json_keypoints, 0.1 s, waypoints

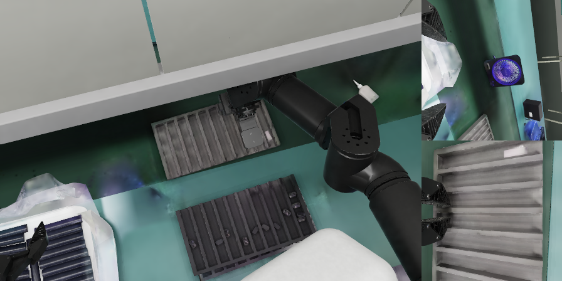R 587 -79 25, 25 1 -97, -5 100 0, 16. L 378 459 233, 77 -28 -57, -34 -94 0, 92. Camera 168 89 1128, 29 -8 -95, -26 -97 0
{"right": {"points": [556.8, -80.9, 140.8, 587.6, -97.1, 24.6, 585.7, -61.5, 24.6]}, "left": {"points": [285.8, 493.2, 301.5, 359.0, 406.3, 233.2, 397.7, 511.8, 233.0]}}

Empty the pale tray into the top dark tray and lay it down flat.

{"right": {"points": [559.0, -82.9, 150.4, 589.4, -100.1, 34.0, 587.7, -62.3, 34.1]}}
